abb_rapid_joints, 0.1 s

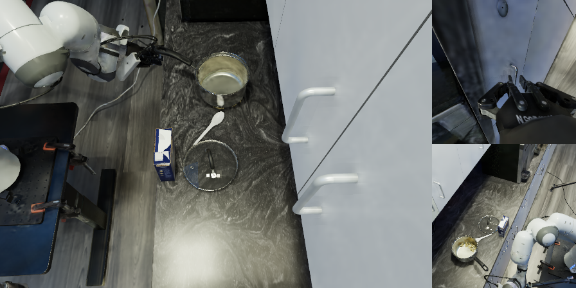R joints 13 61 38 -106 -135 127 51, 508 488 -112, 76 18 -62, -64 2 -77, 28. Camera 675 -422 880, 3 45 -89, 100 -7 0
MoveAbsJ [13.1,60.6,37.7,-106.5,-135.2,127.2,50.8], vmax, fine, tool0;
g_MoveTo 27.7;

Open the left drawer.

MoveAbsJ [13.8,63.2,37.1,-103.2,-136.3,128.0,50.3], vmax, fine, tool0;
g_MoveTo 28.0;
